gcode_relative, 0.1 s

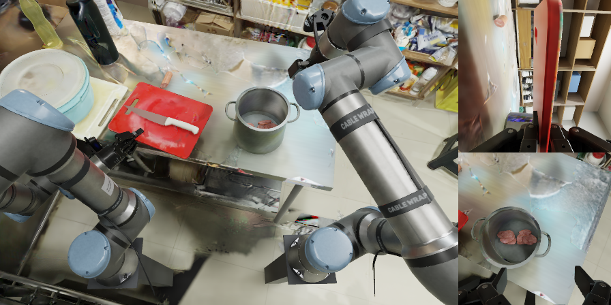R 456 -292 401, 30 7 -95, 21 -98 0, 88. L 441 270 130, 72 -70 2, -2 1 100, 9. Camera -116 -42 1022, 46 -2 -89, -2 -100 1

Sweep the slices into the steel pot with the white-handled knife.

T1 G91 G1 X0.0 Y0.0 Z0.0 A0.0 B0.0 C0.0 S87.3
T2 G91 G1 X-1.9 Y1.3 Z-4.9 A0.1 B0.0 C0.6 S0.2
